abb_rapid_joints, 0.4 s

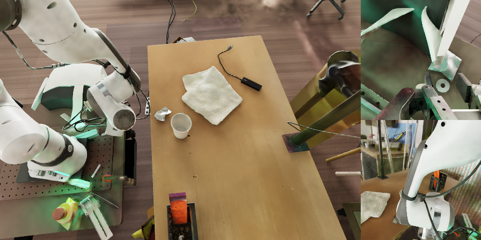R joints 47 14 -15 -164 87 134 3, 154 232 23, -38 56 -74, 82 57 1, 39. Camera 448 -244 825, 2 45 -89, 100 -6 -1
MoveAbsJ [47.3,14.1,-14.7,-163.9,86.8,134.2,3.3], vmax, fine, tool0;
g_MoveTo 38.8;

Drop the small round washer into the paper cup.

MoveAbsJ [47.7,17.1,-14.0,-162.4,88.6,134.1,1.6], vmax, fine, tool0;
g_MoveTo 39.1;
